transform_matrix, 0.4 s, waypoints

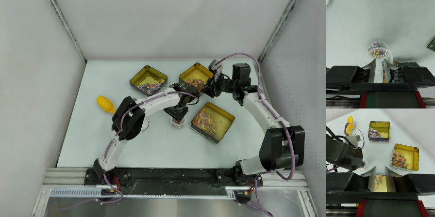R 374 -152 211, 50 76 -42, 83 -56 -2, 28. L 290 -38 60, 20 13 -97, 80 -59 9, 25. Camera -179 13 951, 51 3 -86, 2 -100 -3
right matrix: 0.249 0.829 0.501 0.374 0.342 -0.559 0.755 -0.152 0.906 -0.017 -0.423 0.211; gripper: 0.028
left matrix: 0.565 0.800 0.202 0.290 0.796 -0.593 0.125 -0.038 0.220 0.090 -0.971 0.060; gripper: 0.025

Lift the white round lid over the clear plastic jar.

right matrix: 0.249 0.829 0.500 0.374 0.342 -0.559 0.755 -0.152 0.906 -0.017 -0.423 0.211
left matrix: 0.612 0.737 0.286 0.288 0.765 -0.643 0.021 -0.027 0.199 0.206 -0.958 0.118; gripper: 0.026
